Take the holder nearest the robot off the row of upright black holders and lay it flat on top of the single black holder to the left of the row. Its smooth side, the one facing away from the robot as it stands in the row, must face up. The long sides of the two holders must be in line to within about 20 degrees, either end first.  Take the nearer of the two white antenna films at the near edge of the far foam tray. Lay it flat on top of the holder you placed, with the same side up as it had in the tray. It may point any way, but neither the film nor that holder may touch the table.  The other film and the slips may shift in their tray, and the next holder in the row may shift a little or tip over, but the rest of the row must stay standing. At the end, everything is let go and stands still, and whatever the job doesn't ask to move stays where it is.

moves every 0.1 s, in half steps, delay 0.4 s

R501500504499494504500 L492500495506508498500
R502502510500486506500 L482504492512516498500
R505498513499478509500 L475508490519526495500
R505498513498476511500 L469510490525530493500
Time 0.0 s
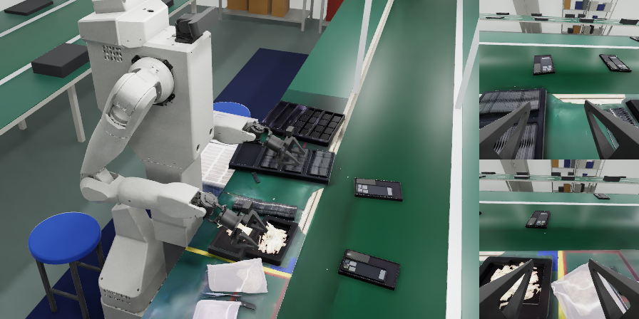C535 R519795558586538466464497407089e373783619 L562793674587537466465497406090e412783725

R505498513498474513500 L466510489525532493500
R506496515498474511500 L467508486525532493500
R506496515498474511500 L467508486525532493500
R505498513498474513500 L467506486524534491500
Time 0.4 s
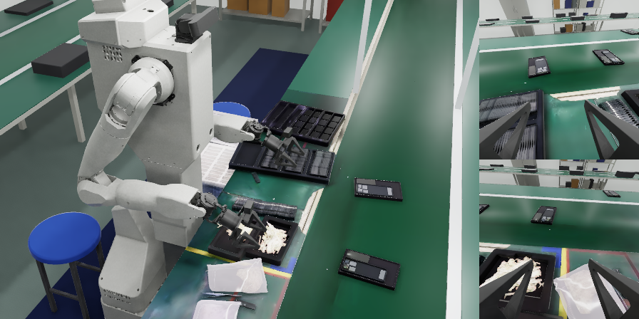C535 R519796560586542473472496404089e371783615 L561793672584537460456504410090e413782731

R506498515498474513500 L468508488523532492500
R507496514498474511500 L468508488525532493500
R506500517498474511500 L467508486525532493500
R506500515498474513500 L469506486524532491500
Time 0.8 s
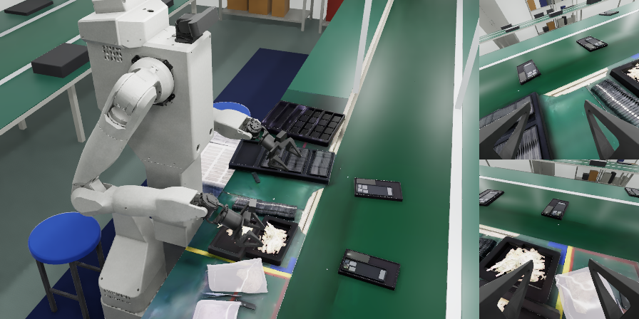C535 R520796562585552490492493401089e370782599 L554794668574540447435523427090e419778750

R506502515498474513500 L472506487524532491500
R504502511498474513500 L471506485523532492500
R504502511498474513500e519472408 L472502487523532492500
R504504511498474513500e523470406 L472504489524532491500
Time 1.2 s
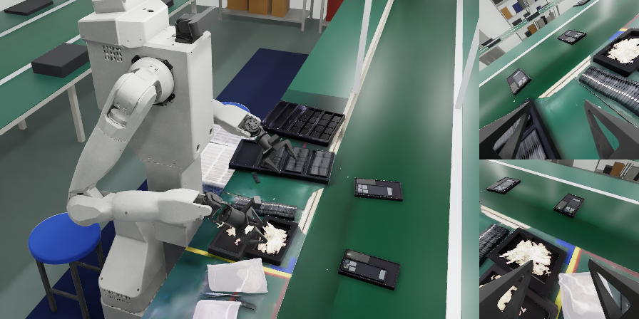C535 R521795566581559505511493401089e371780583 L547796664563546438423537449090e427772765

R503502509496474512500 L474504486524532491500
R503502508496474512500 L476504486523532492500
R504504511498474513500 L476504487522532490500
R503504509498474513500 L476504487522532490500
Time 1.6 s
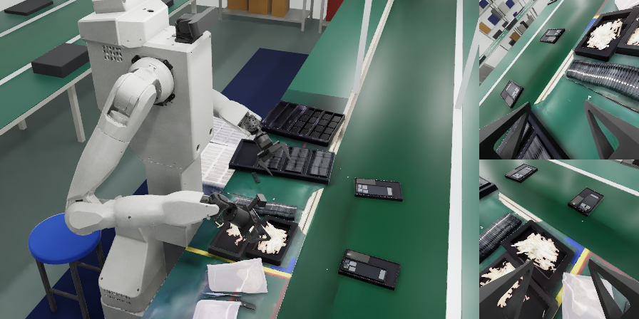C535 R521796570572566519530495405089e375776567 L541797661551553433416548475090e438767776

R507504506496476512500 L476506487523532492500
R505504507494476513500 L478504487522532490500
R505506509488478513500e546462434 L480502486521530488500
R505506509483480511500e548464438 L478504487522530490500
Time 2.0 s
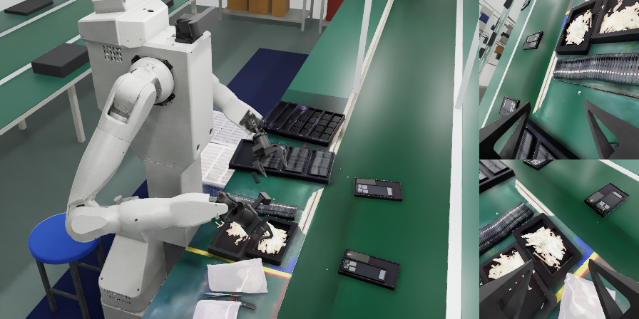C535 R521797573561573531548498412089e380770551 L535799658538562431416554503090e451761784

R507506508480482509500 L477504485522532490500
R507508508481482511500 L481504483522532490500
R506510511481480511500 L481504483522530490500
R507508508483480511500 L482502481519530489500
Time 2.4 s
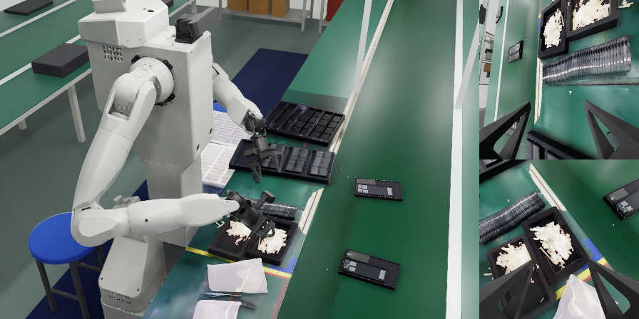C535 R521799577547580537562499422089e389764539 L528801655526571435423556531090e463758786

R508508505482482509500 L480504482519530489500
R510508505480482509500 L479506482520530491500
R508510510483482511500 L480506480520530491500
R509510512483480511500 L479506478518530491500
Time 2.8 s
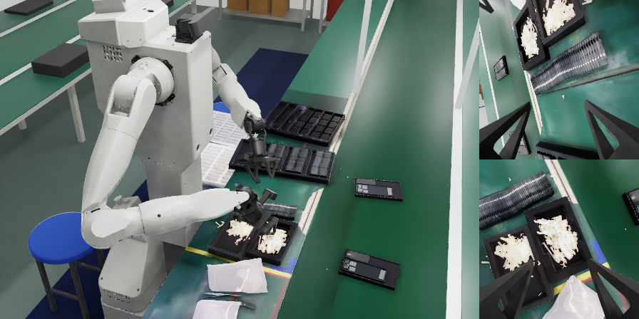C535 R520802581535588532573496432089e399759531 L522804652516580443437553557090e474758784

R512508509482480509500 L479506478518530491500
R512506509482480509500 L479508478520530491500
R512506510483482511500e546524521 L479510478520530491500
R513510517483482511500e548524521 L478510476518530491500
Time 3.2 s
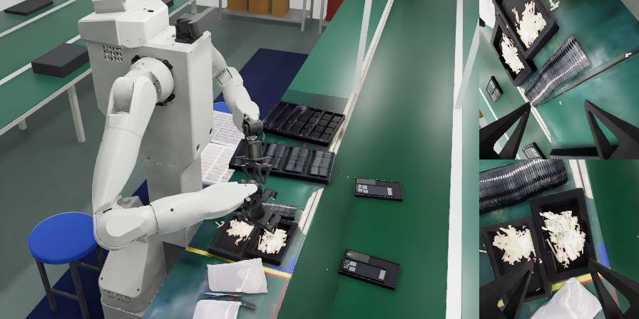C535 R520806584523594525582495443089e409755526 L516806650509588454456545577090e482760779

R504518533487480511500 L479510478518530491500
R500518530486480514500 L477512479518530491500
R514508514482480509500 L477512477518530491500
R521502510483480506500 L476512475521532492500
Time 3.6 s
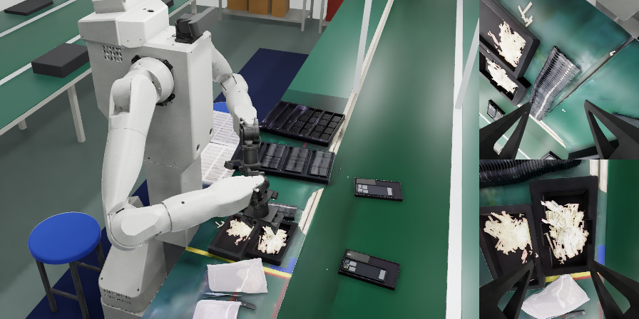C535 R521808583512598512589495455089e419754525 L511808647505594467478534592090e488765771

R515498507491488503500e532502507 L477510477519528493500
R509498507e510510511 L483506476512522493500e537506456
R500504506 L486506484511518496500e540498468
R492508507 L500502494508510497500
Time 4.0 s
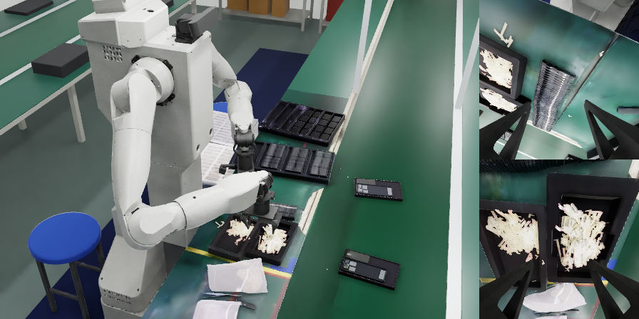C535 R518813589501600504594500467089e428755526 L506811644505598479498522598090e492769763

R495506504 L505500492505508496500
R497504503 L491506493505510496500
R498504501 L484508491508512497500e532494478
R496502501 L484508491508514499500e542488474
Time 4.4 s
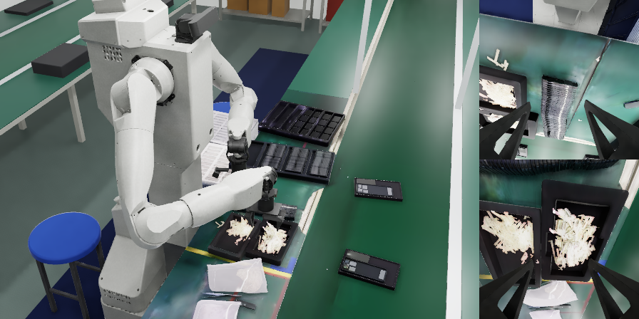C535 R522811590501600500596499472089e433755527 L500814641505599490518509598090e498771754

R498502501 L498502490509512497500
L509498490504504494500
L499500492e510498492
L491504499e507496502
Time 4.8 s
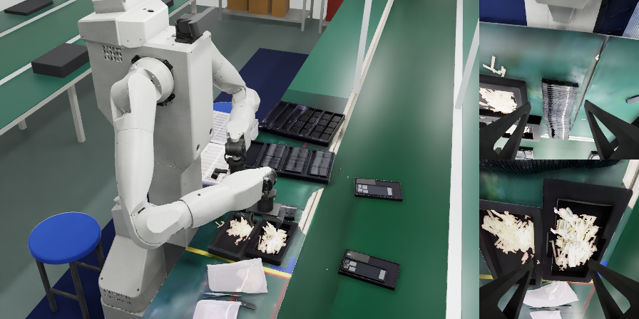C535 R521812590500600500596500472089e433755527 L498815640507600495526503596090e502771750

L494504502
hold
hold
hold
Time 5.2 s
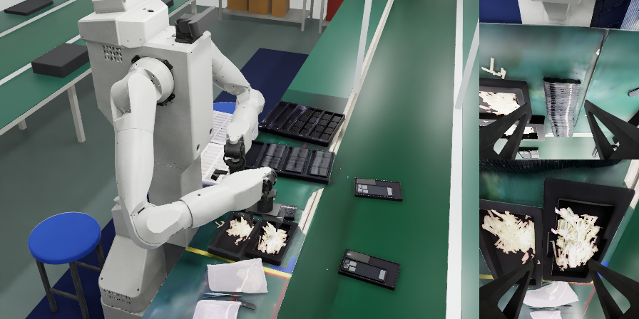C535 R521812590500600500596500472089e433755527 L500814638510599497530499595090e506770747

hold
hold
L496508506500504500465
L495512510500508500465
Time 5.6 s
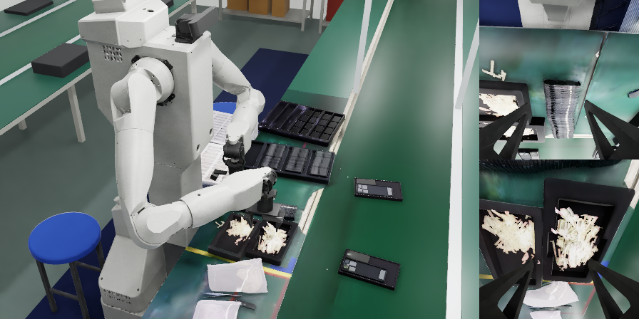C535 R521812590500600500596500472089e433755527 L499815638509600498530499595090e507770747

L495510510501508502479e521480510
L497510510500508500500e528478507
L505506507499508498500
L509504507499506498500
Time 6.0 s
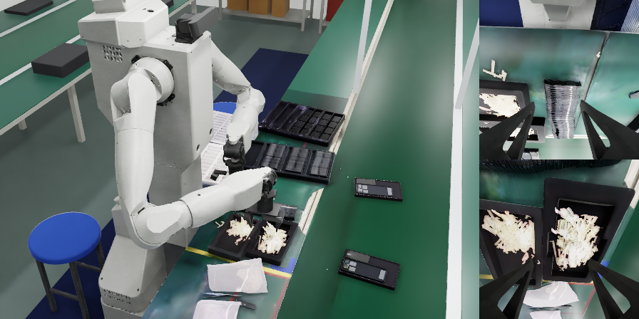C535 R521812590500600500596500472089e433755527 L499815639509600497531500595066e507769747

L498508507
L493510505e519486499
L492508503e520488497
L504500501
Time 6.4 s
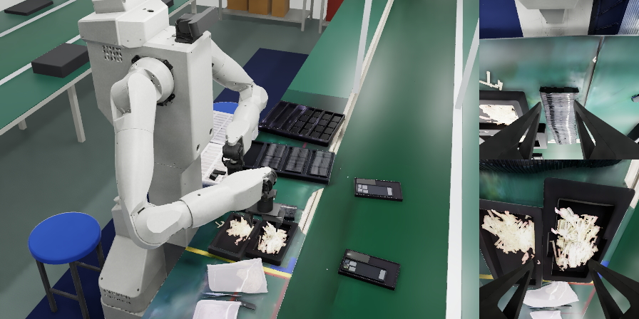C535 R521812590500600500596500472089e433755527 L498818641508600496536500593054e510766749

L513494495
L506498498
hold
hold
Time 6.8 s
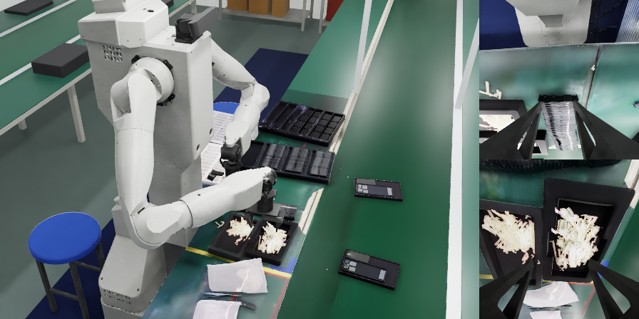C535 R521812590500600500596500472089e433755527 L495820642507600497538500592054e512765750

L498504501
L499508503
L497510503
L495510504e514490497
L492508503e518488498
L497504503
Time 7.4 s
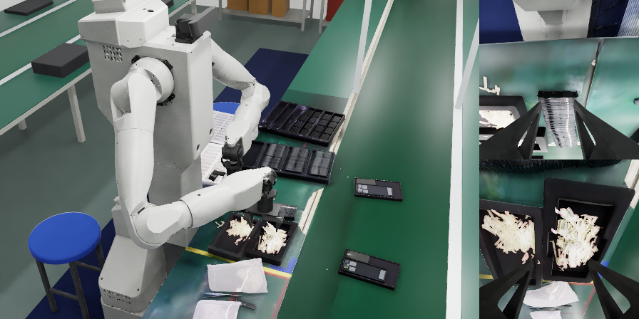C535 R521812590500600500596500472089e433755527 L496819641508600497538500593054e512764750

L500500500
L500500500
hold
hold
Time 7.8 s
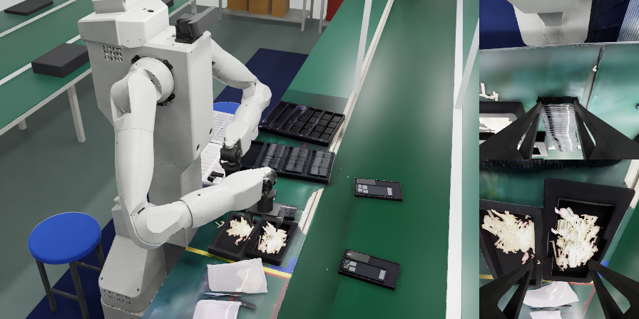C535 R521812590500600500596500472089e433755527 L495821642508600497538500592054e514763750

L494504502
L491506503502502499500
L491506503
L491506503
L491506505e515490499
L500500500
L500500500500500500500
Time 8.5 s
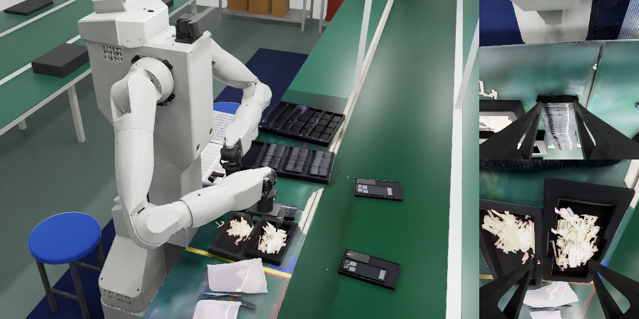C535 R521812590500600500596500472089e433755527 L496821642509600496538500593054e514763750

hold
hold
L494502502
L494502502e489508504
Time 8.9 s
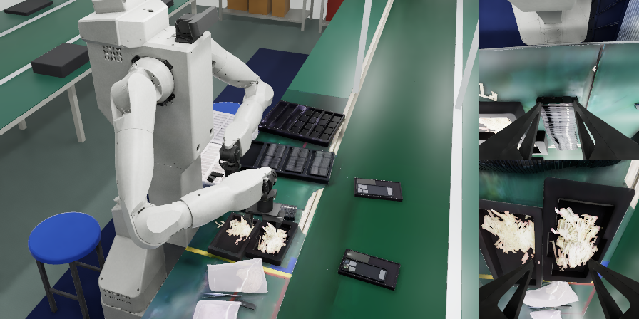C535 R521812590500600500596500472089e433755527 L495821642509600497538499592054e516762749

L492502503
L485504506499502504500e505494502
L485502506e511490500
L485502506
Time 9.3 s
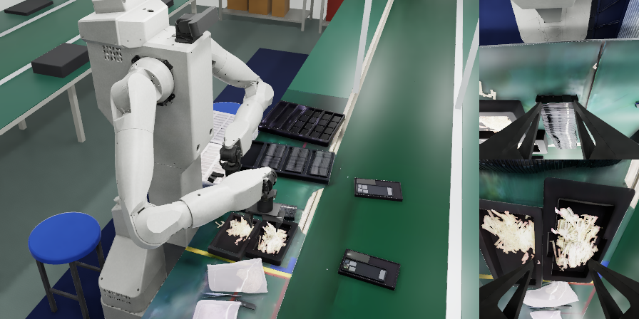C535 R521812590500600500596500472089e433755527 L496821642510599497538499593054e516762749

L489502506
L486502507
L488502507
L494494502
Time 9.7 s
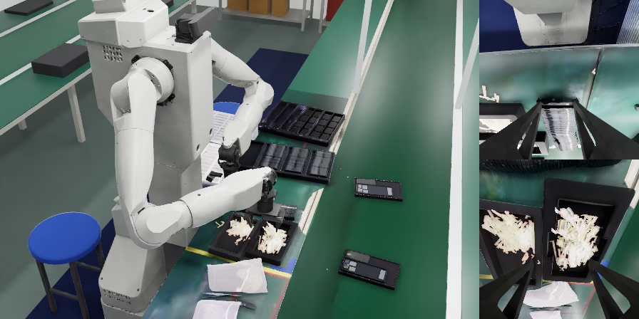C535 R521812590500600500596500472089e433755527 L494822643509600496539500592054e516761750

L498488501
L502490499500500500536
L504496499500498500536
L506498498501498497522
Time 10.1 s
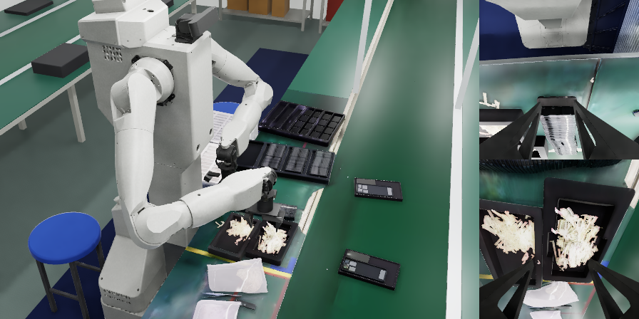C535 R521812590500600500596500472089e433755527 L491822644508600496539500592054e516762750

L504498499
L504496499
L504496499
L504498499
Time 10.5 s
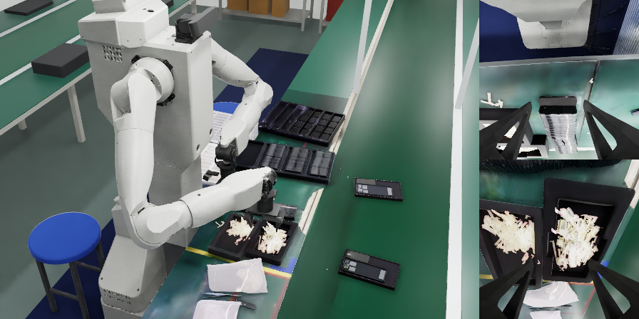C535 R521812590500600500596500472089e433755527 L490822644507600496539501592086e516762750

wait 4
L499508496500502500500
L498516494
L496518495
L496518499
L494518502
L496514501
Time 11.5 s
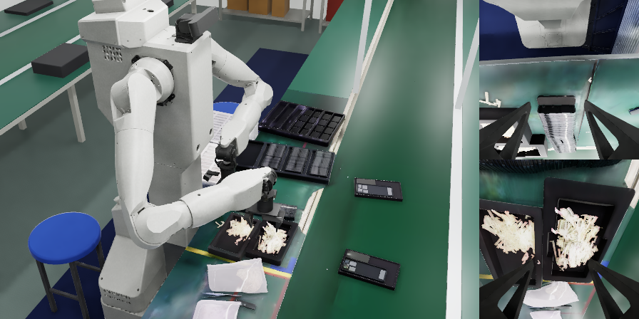C535 R521812590500600500596500472089e433755527 L491822644508600497538499593089e515762750

L496512501
L496510499
L496510501
L496508501
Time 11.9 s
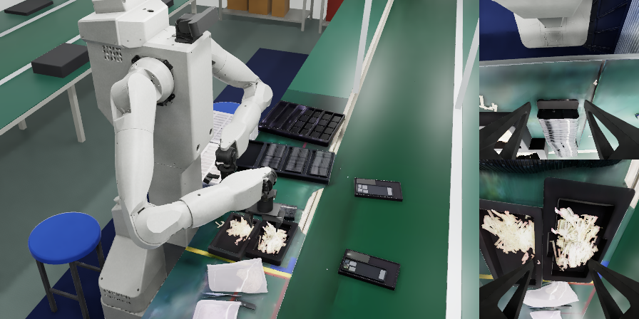C535 R521812590500600500596500472089e433755527 L491825644509600497538499593089e515762750

L496506501498502501480
L496504501500502500480
L497504503501502502490
L496502501501502502495
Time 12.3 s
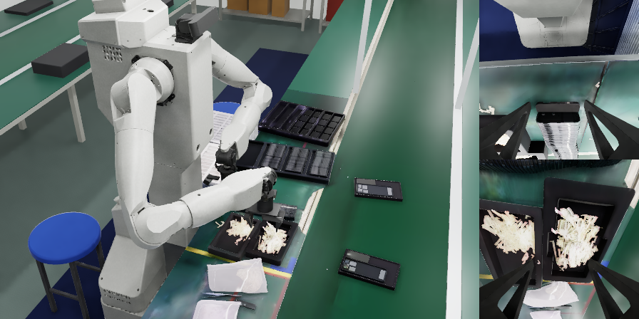C535 R521812590500600500596500472089e433755527 L491826644509600497538499593089e515763749

L499502503500500500495
L500502500500500500495
L498502501500500500505
hold
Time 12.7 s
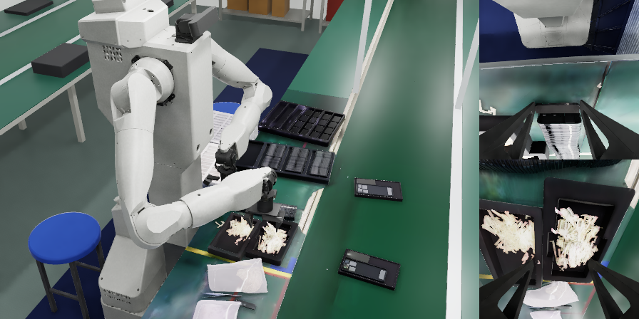C535 R521812590500600500596500472089e433755527 L491826643508600496539500592074e515763750

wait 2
L496488501
L496474501
L499458504
L503448509500498500500
L526456531499484498500
L541470549499472498500
L539486554502474499500
L536492557502476499500
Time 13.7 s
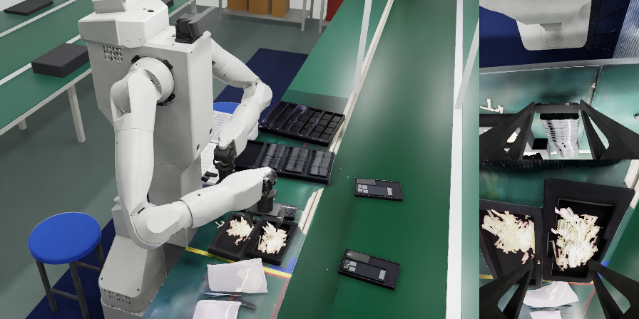C535 R521812590500600500596500472089e433755527 L488822644507600497540500592074e515762751

L537490559500472500500
L533488554500474500500e499454556
L541492560502474499500e499450556
L545492560502472499500
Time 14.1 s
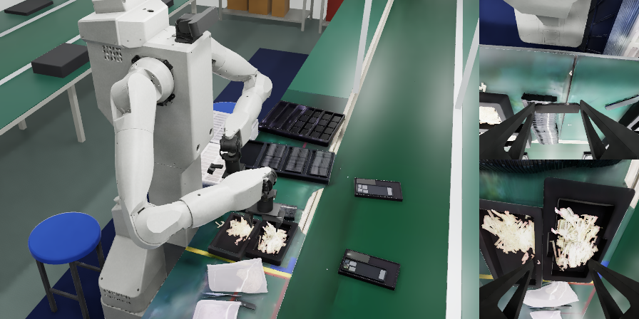C535 R521812590500600500596500472089e433755527 L496817653509600498524499597074e515756760

L545490554499474498500
L543496559501474497500
L541500564502472499500
L537500559502474499500
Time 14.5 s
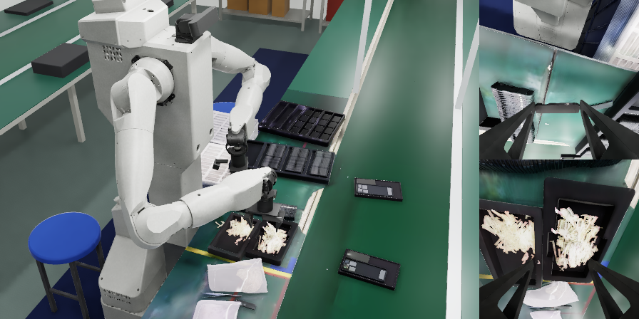C535 R521812590500600500596500472089e433755527 L502816664508600500506500600074e513748770

L538500552501478497500
L533500543500482500500
L526500535500484500500
L524500530501486497500
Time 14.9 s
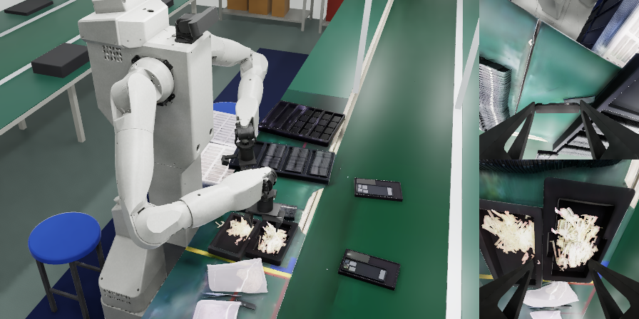C535 R521812590500600500596500472089e433755527 L510815674508600501487500599074e511740780

L517500524502490499500
L515500518500492500500
L516498513500494500500
L507504508
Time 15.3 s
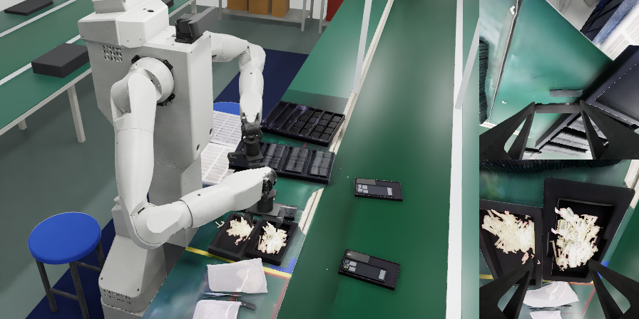C535 R521812590500600500596500472089e433755527 L515815682508600502475500597074e508734786

L500508500
L497508497
L495508498
L495508498
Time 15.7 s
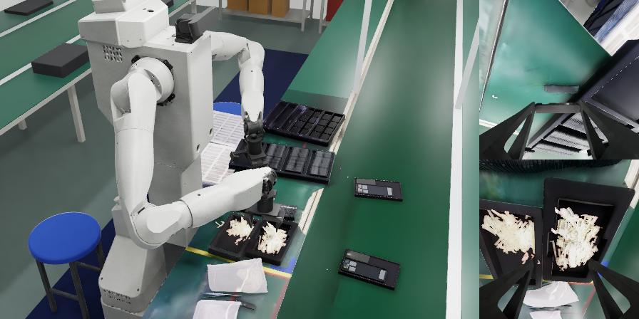C535 R521812590500600500596500472089e433755527 L517816685508600503471500596074e507732788

L497504499
hold
L503498497
L503498497
